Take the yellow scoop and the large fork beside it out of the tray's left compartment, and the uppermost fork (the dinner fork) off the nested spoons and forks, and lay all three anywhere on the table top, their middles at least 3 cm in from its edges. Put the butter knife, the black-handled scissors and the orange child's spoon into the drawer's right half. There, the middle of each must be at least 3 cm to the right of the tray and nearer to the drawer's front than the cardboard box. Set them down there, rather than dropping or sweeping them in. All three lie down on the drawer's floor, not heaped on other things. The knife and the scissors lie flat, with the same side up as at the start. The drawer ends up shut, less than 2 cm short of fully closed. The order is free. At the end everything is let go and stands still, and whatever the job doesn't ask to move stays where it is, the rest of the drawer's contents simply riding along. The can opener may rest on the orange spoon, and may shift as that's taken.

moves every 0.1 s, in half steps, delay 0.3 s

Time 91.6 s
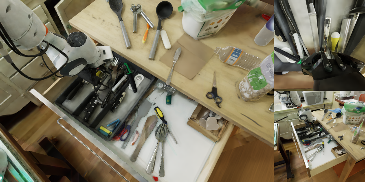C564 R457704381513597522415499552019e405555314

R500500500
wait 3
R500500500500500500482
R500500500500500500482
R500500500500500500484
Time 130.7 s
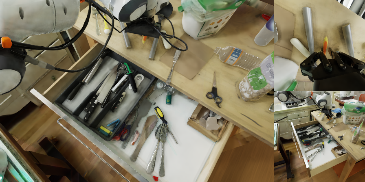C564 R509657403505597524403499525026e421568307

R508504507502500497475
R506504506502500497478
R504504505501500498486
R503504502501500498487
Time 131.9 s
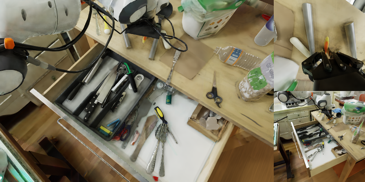C564 R510658404506597525403500525014e421569308

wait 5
R495496488486500504490
R494488478474500506490
R490486465473500508490
R489484457479502504490
R490482449489502503490
R485478437492502502490
R478440424494502503490
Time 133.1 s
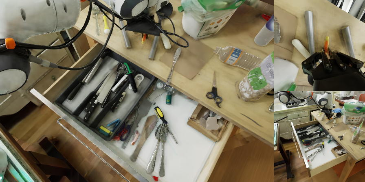C564 R509657402504599517403500524014e421572309

R472400418
R480380400498502499490
R490374382499502497490
R497406373500502496490
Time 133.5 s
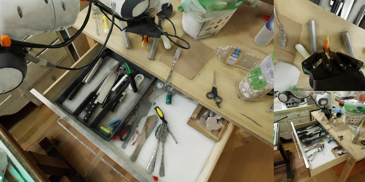C564 R510657396504599512403500526013e420568308

R504442374501502494490
R503472383501502494490
R504488390499502493490
R505492395499502493490
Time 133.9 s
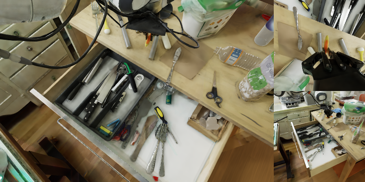C564 R514642383507599511404503529013e418555301

R507488401500502491490
R510482400502502492490
R511480398502504492490
R511478398502504492490
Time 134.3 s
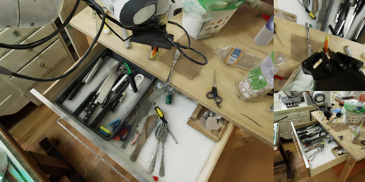C564 R519642370510599510406506532013e417549295

R511478398501502489490
R510480400501502489490
R509482402501502489490
R509482402500502491490
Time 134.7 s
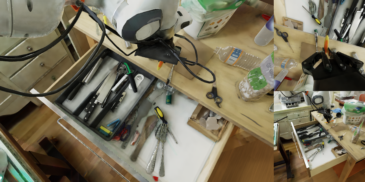C564 R525643356515598509407510536013e417545291

R510482400502502492490
R510480403502502492490
R510480403503504490490
R511480406503504490490
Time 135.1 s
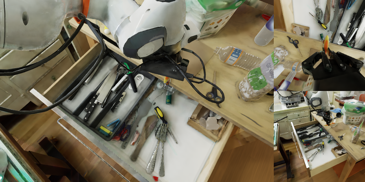C564 R532644343520598508409515539013e417543287

R510482407503504490490
R509482409502502492490
R510482407502502492490
R511482410503502490490
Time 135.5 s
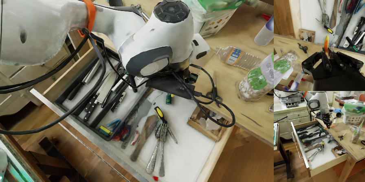C564 R539644327526596507412520543013e418542282

R511482410503504490490
R513484411503504490490
R512484413503504490490
R513486414503504490490
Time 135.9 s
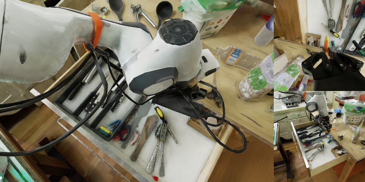C564 R545645314530595505415525546013e420542279

R516488413505504491490
R520490415505504491490
R523500417506506490490
R525510418504506489490
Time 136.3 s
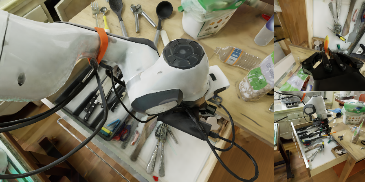C564 R550644302534594503418529549013e421542275

R526516421504506489490
R524534428504504489490
R524546436505502491490
R523552442504502493490
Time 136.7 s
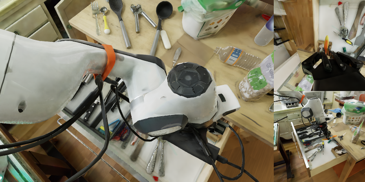C564 R556645287539592501421533552013e423543271

R518564460506500494490
R515572476505500496490
R513576489506498497490
R512580500506498497490
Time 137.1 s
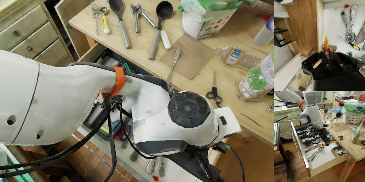C564 R559654276542591500424536554013e427547268

R511582504507498495490
R511580504507498495490
R513580501506498497490
R517580498506498497490
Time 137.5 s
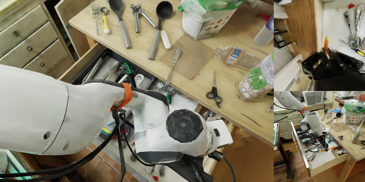C564 R560668273542591499424536555013e432555268

R521576496507498495490
R524576493506498494490
R527572492506500494490
R526562494506500494490
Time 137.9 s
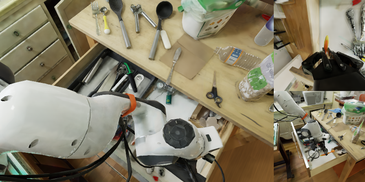C564 R560682273542591499424535554013e436564268

R524540497507500495490
R522528498507500495490
R521520500507500495490
R518514501507500495490
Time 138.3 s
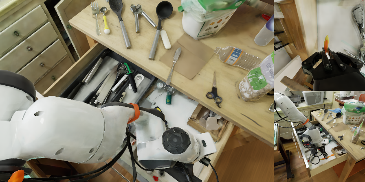C564 R561696271542591499424536554013e440574267

R515512502507498495490
R512504502507498495490
R511500501506500494490
R512498500505500496490
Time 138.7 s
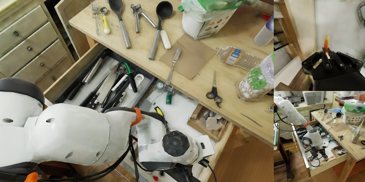C564 R562701271542591499424536554013e441580267

R511498501505500496490
R511500501506500497490
R509500500506500497490
R507500499506500497490
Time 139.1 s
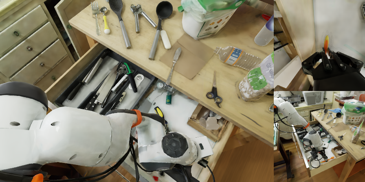C564 R563705271542591500424536554013e442583266

R504500500505500498490
hold
hold
hold
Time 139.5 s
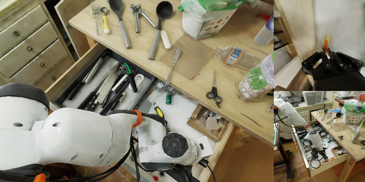C564 R563705271543590500424536554013e442584266

hold
R500500500505500498514
R500500500505500498510
R500500500504500497510
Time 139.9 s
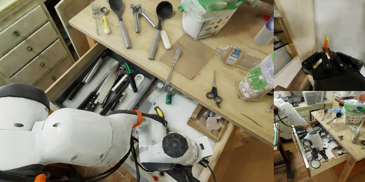C564 R564705271543590500424536554013e442584266

hold
R495502504
R495502504
R496502503
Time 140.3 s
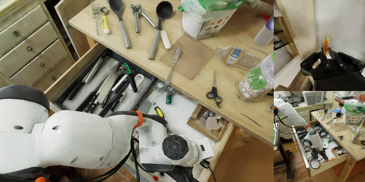C564 R564705271544590501424536555023e442584265

R495502502
R495502502
R495502502
R495502502
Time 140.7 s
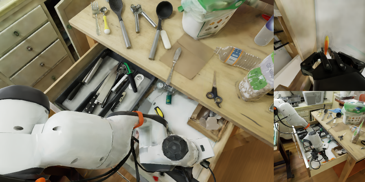C564 R564705271544590502425536555023e442584265

R490478501
R487454502
R476432503
R462410502501498503500
R441410504497486514500
R421418507495476525500
R399440506493466533500
R385456505491462536500
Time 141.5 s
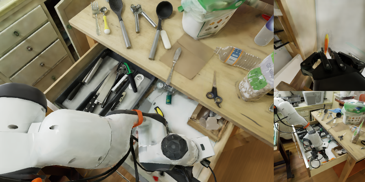C564 R564701272545589502424537554023e441581265

R379468504490460538500
R377474503490460538500
R403472501491470529500
R412470497491474525500
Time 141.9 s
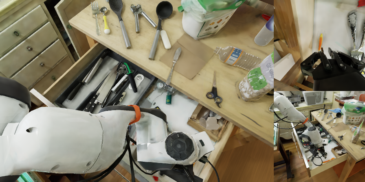C564 R554696274532594507413527541023e439571262

R420470497492476523500
R422472496492478523500
R431470492492482518500
R440470489491484516496
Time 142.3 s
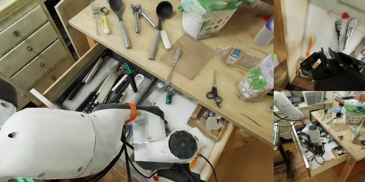C564 R544697276519598508405516527023e438566260

R445468488492486514500
R449468488493488512500
R453468485493488512500
R454468484493490512500
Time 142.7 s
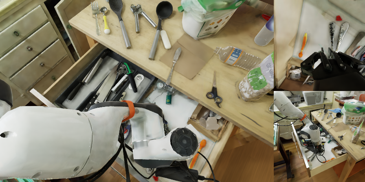C564 R537698278510599509402508518022e437564260

R454468484491490511500
R458468486492492510500
R463468484493494508500
R469468485494496506500
